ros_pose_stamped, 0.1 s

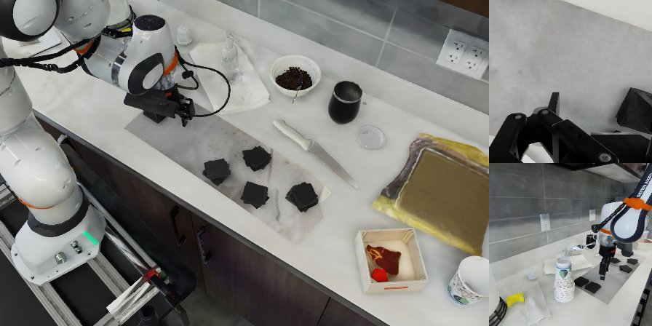R 376 81 43, 1 -1 -100, -44 90 -1, 76. Camera -50 -661 1043, 39 41 -82, 72 -69 0
pose: {position: {x: 0.3763, y: 0.0810, z: 0.0429}, orientation: {x: -0.224, y: 0.975, z: -0.004, w: 0.006}}
gripper: {position: 0.0763}

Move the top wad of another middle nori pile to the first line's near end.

pose: {position: {x: 0.3712, y: 0.0320, z: 0.0468}, orientation: {x: -0.291, y: 0.957, z: -0.002, w: 0.001}}
